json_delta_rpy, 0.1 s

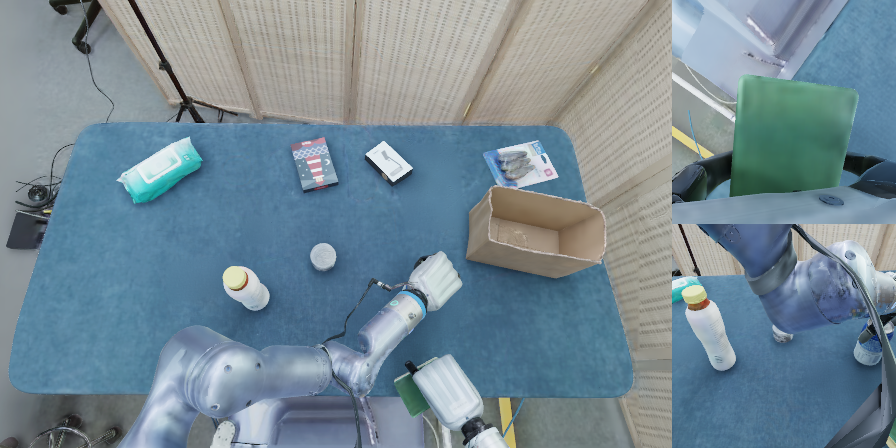R 195 -202 90, -10 14 -98, 80 60 0, 58, tips -11 94 115, -24 144 132, -26 82 77, -42 82 68, -57 81 56. L 386 -208 102, 0 0 -100, 53 -85 0, 84, tips 9 79 128, 23 152 139, 34 78 102, 40 80 69, 56 80 59. Camera 226 -22 854, 37 0 -93, 2 -100 1

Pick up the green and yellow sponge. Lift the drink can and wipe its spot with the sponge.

{"right": {"grip": 0.12}, "left": {"position": {"x": 3.7, "y": 7.7, "z": 11.2}, "rotation": {"roll": 0.2, "pitch": 0.0, "yaw": 1.2}, "grip": 0.86}}
